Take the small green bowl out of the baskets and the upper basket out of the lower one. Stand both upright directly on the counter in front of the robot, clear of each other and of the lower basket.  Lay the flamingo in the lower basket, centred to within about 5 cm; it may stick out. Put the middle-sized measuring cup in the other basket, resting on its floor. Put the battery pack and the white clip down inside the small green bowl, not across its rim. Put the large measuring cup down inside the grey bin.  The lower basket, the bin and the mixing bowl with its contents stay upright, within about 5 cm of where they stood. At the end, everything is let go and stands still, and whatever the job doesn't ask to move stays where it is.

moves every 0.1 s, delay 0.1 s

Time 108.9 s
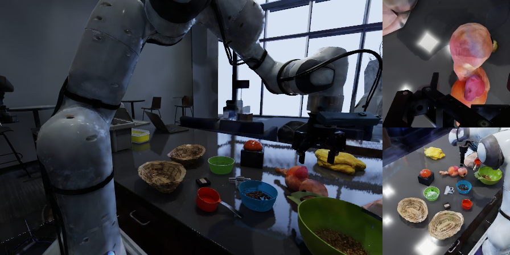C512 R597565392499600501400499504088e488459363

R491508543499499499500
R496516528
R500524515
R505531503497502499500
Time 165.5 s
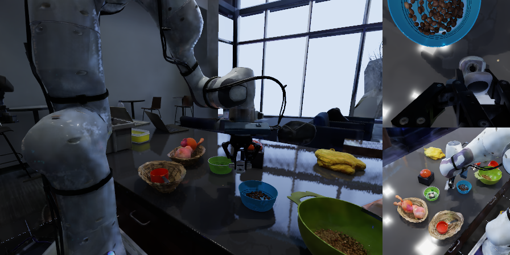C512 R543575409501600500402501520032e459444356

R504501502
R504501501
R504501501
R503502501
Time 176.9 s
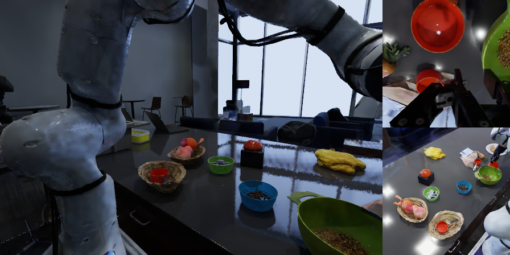C512 R607561323517597520404511526036e487456336

R538515474506498499500
R534514479506498499500
R528512488505498500500
R525511491505498500500
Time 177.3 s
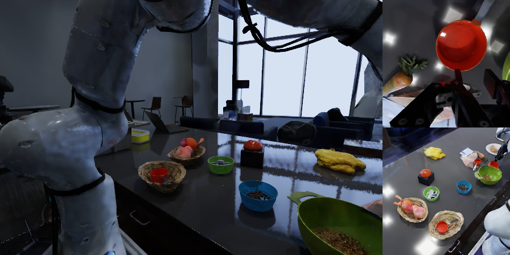C512 R614563314518596522404511527036e493461331

R523511494504498500500
R521510495504498499500
R520510495504498499500
R518511496504498499500
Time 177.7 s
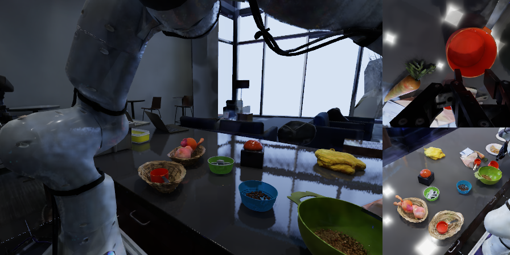C512 R617563310518596522405511528036e496464329

R517511497504497500500
R517511498504497500500
R517511498505497500500
R516510499504498500500
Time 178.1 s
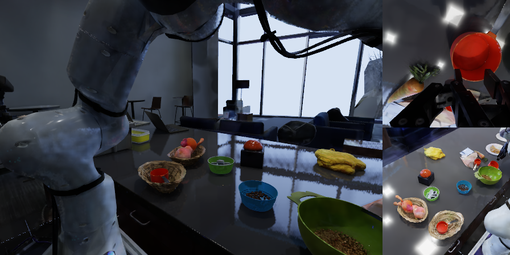C512 R619564308518596523405512528036e497466328

R515510501504498499500
R514510503504498499500
R512510505504497500500
R512510505504497500500
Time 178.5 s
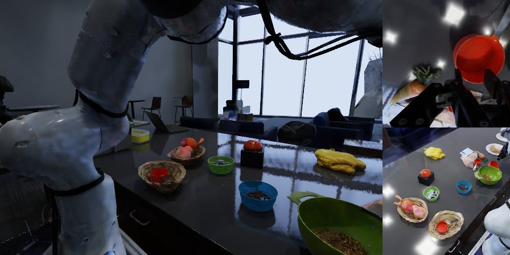C512 R620564307518595523405512528036e499467327

R512509505504497500500
R512509502502498499500
R510506500
R507501501
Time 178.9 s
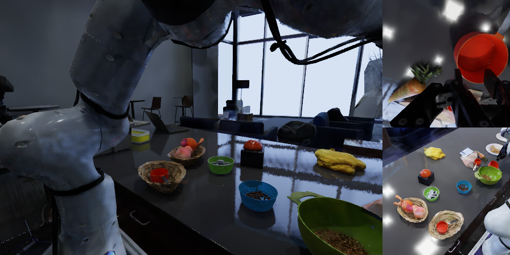C512 R621566308518595527404510526036e500469327

R504497502
R501495502
R499495501
R497497500
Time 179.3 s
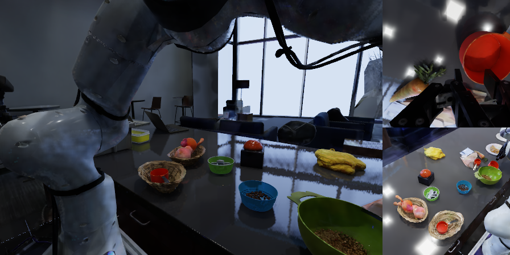C512 R623567308518595527404511526036e502471327

R496499499
R496499500
R496499501
R496499501
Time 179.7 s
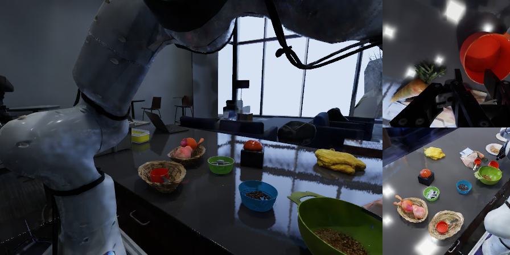C512 R623567308518595526404511526036e502471327

R496499501
R496499501
R496499501
R496499501
R497499501
R498499501
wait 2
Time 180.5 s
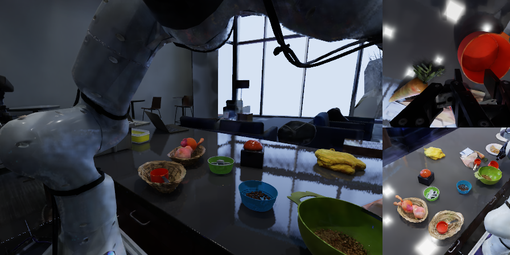C512 R622566308518595527404511526036e501470327

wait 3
R506509498
R510517497500501500500
R513525498
R516532498
